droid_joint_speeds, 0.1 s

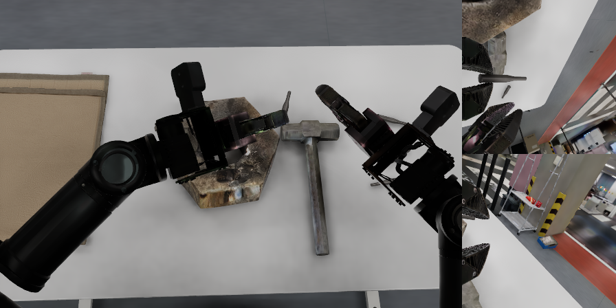R joints -9 -18 -8 -101 -87 45 -23, 590 -205 172, 83 40 -40, -9 -60 -80, 34. L joints -40 21 -49 -88 105 28 29, 546 -118 159, 49 -71 -50, -14 -63 76, 13. Camera 149 -4 864, 42 -3 -91, -2 -100 2

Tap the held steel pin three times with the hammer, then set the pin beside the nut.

[0.37, -0.12, 0.20, -0.36, 0.46, -0.16, 0.01, 0.41, -0.10, 0.22, -0.19, -0.17, -0.31, 0.22, -0.01, 1.00]
